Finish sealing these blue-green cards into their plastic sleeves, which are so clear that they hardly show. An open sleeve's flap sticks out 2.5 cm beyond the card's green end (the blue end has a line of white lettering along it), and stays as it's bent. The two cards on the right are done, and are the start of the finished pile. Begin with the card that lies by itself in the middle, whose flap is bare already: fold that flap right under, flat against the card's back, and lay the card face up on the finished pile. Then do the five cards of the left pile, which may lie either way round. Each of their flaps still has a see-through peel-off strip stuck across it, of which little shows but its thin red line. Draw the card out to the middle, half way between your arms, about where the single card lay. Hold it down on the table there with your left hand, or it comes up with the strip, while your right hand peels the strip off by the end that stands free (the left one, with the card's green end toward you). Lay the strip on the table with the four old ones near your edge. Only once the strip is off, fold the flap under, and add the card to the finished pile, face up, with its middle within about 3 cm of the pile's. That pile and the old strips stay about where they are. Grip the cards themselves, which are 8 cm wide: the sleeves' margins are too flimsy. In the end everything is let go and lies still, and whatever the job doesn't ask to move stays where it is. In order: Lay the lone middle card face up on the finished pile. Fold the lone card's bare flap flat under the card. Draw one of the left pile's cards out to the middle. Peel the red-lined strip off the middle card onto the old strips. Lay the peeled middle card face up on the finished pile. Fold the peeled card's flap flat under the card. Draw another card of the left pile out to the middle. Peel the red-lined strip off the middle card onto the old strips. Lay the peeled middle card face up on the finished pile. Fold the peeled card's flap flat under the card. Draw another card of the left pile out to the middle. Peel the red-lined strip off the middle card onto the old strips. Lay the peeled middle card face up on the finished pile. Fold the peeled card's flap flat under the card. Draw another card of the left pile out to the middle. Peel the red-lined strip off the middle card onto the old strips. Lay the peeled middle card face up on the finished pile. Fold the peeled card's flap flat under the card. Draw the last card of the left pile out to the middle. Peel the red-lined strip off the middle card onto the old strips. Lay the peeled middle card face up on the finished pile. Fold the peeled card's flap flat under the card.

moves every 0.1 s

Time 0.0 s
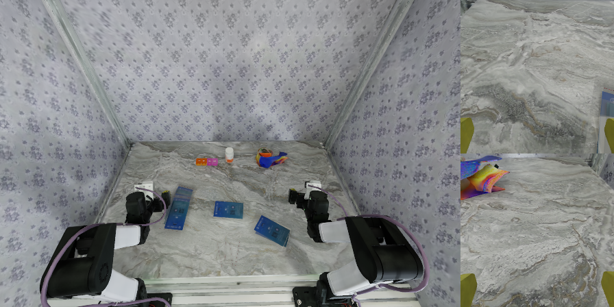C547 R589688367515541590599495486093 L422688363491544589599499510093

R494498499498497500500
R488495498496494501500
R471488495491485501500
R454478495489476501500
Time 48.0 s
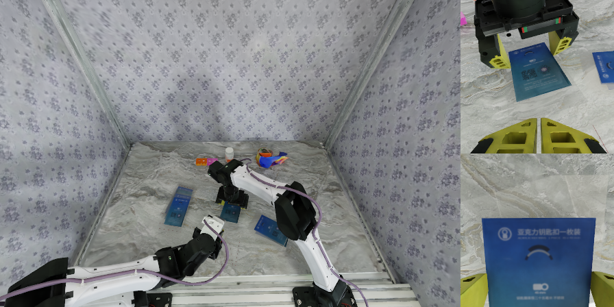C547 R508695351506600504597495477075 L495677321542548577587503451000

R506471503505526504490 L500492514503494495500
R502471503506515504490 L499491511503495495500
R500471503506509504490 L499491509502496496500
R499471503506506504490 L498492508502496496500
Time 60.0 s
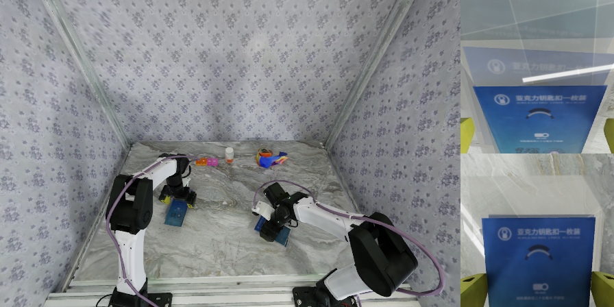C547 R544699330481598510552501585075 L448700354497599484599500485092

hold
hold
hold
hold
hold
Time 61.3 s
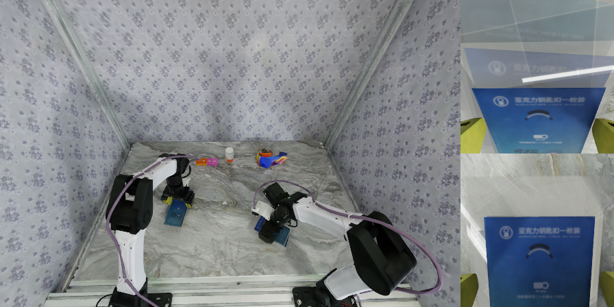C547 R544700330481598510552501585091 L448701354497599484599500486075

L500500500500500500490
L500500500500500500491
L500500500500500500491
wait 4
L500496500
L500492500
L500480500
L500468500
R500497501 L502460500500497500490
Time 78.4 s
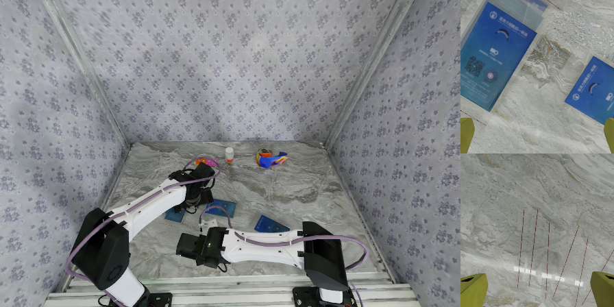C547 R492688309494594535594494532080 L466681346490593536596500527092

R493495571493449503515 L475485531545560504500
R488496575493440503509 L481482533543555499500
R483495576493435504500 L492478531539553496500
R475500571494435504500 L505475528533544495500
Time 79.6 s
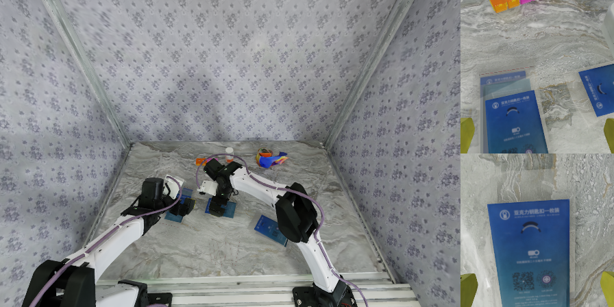C547 R493693354480598509525496597092 L456678353534565568590498457092

R489506496496496505500 L502494504504501499500
R489506496496497505500 L501495503
R489506496496497505500 L500497502
R490505497496498505500
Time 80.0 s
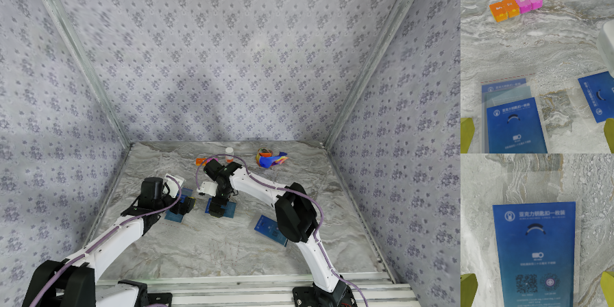C547 R492694353479597506523499597092 L456677354535563570590499456092

R492504499498498504500
R494500501499499503500
R496498502
R497498503
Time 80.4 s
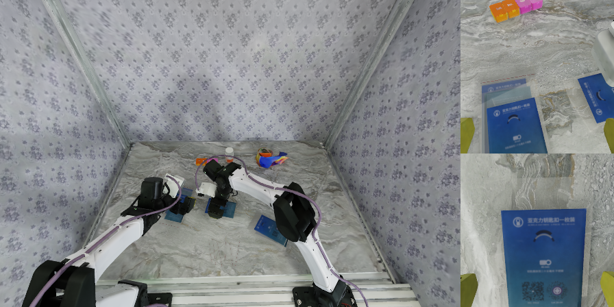C547 R491695352476597503521502598092 L456677354535563570590499456092

R499499502
R499500502
R500500502
R500500502
R500500502
R499500502
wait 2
R500503502
R500505502
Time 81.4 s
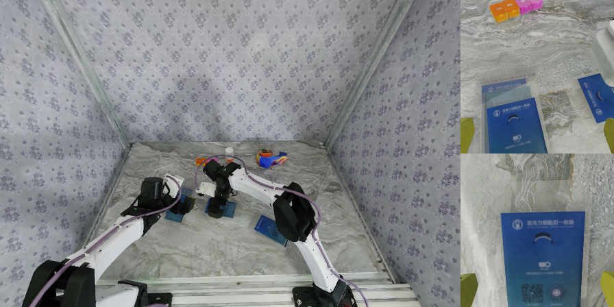C547 R490695353476597504521502598092 L456677354535563570590499456092

R501512504
R501518504
R503521503
R504522501
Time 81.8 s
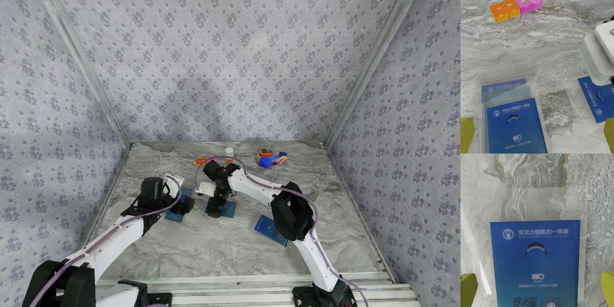C547 R489698355474597505522501598092 L456677354535563570590499456092

R505520498
R505519497
R506516497
R506513496
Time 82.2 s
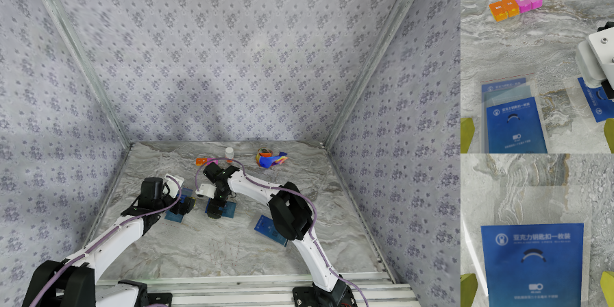C547 R489701355474596505522500598092 L456677354535563569590499456092

R506511496
R507510496
R507510495
R508510495498499498500
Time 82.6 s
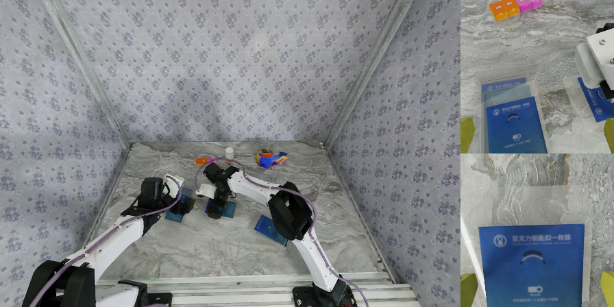C547 R489702355474597505522500598092 L456677354535563569590499456092

R506508496
R504504498
R504503497
R504503497
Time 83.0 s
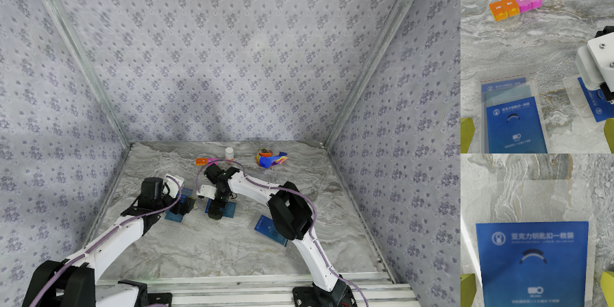C547 R490703355474596505521500598092 L456677354535563569590499456092

R504503497
R504503497
R504503497
R504503497
R504503497
R504503497
R504503497
R504503497499500498484
R504503497499500498484
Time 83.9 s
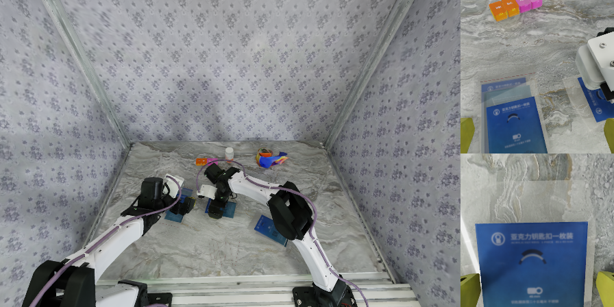C547 R489703355474596505521500598085 L456677354535563569590499456092

R504503496499500498491
R504503496
R504503496
R504503496
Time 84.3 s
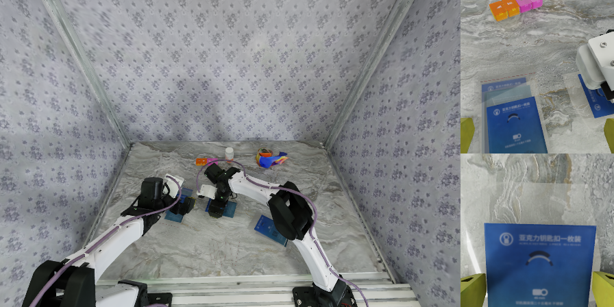C547 R489703355473596505521500598077 L456677354535563569590499456092

R504503496499500498488
R504503496499500498488
R504503497499500498490
R504503497499500497490
R504503497499500497490
R503503497
R503503497
R503499497
R503496497
R503486497499503498490 L503498497
R504477496498505498490 L505497495501500499500
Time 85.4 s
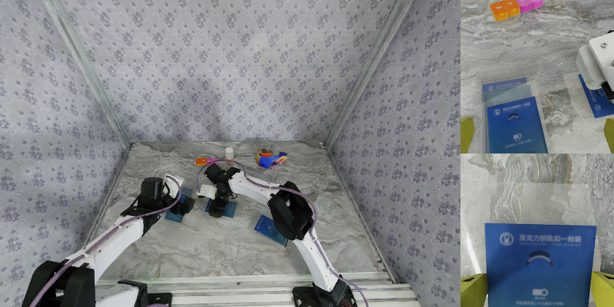C547 R490703355473596505521501598075 L456676354534563570590499456092

R508465496498516497490 L515496486502500498500
R511453497498527497490 L525499476503500498500
R513448499500542497490 L538504462504500496478
R516444501501554498490 L543506455505498496478
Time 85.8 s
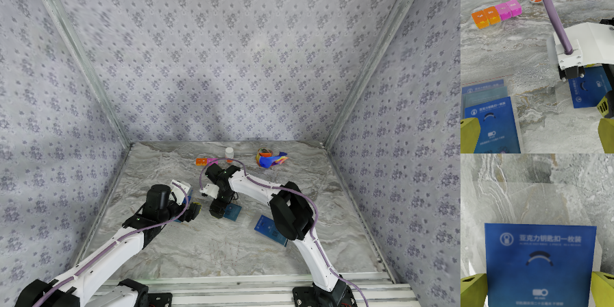C547 R496701353484599504545504589075 L466674345539559570588500452077

R516444504503564499490 L546504454507496494460
R514448504504569500490 L545501456509493494467
R514455503504571500490 L540501461510491493460
R515461502503572501490 L536500465510489493470
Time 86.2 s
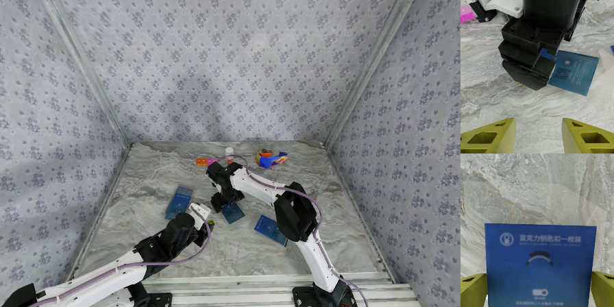C547 R503697353497600508589499546075 L486675326546553571584501445024

R516463502503572502490 L526499478509487493470
R516464503503572502490 L520498489508486493483
R514465504504564503490 L510501504506487495500
R512466505504556503490 L505500512504489496500
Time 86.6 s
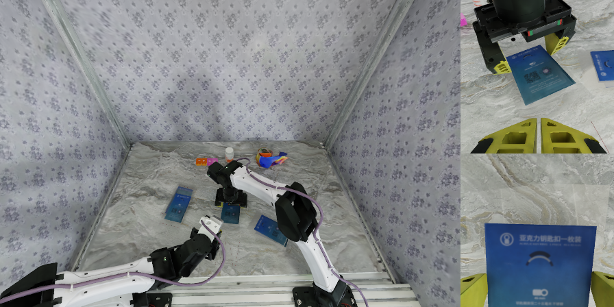C547 R507695351504600505600496492075 L493676320543548576586502449000

R510470506504541503490 L504497515503492496500
R507470507505529503490 L505495514503495496500
R502471507506518504490 L506493510503497496500
R499471506506511504490 L504493509502497496500
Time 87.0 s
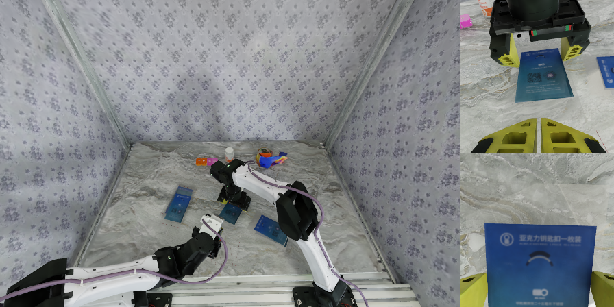C547 R511695351507600503592495460075 L494676322541546579588502453000

R498471506506507504490 L504494507502497497500
R498471506506505504490 L503496506502498498500
R498471506506504503490 L503497506502498498500
R498472506506503503490 L502498505501498498500
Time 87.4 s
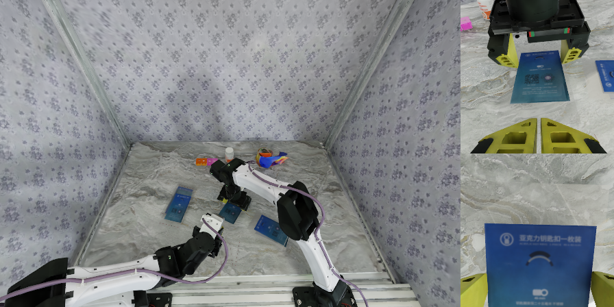C547 R510692351506600504590496456075 L495676323541545579588501453000

R498476506505502503490 L501498505
R500486503503501501490 L501497503
R501497501 L501497502
R502505500
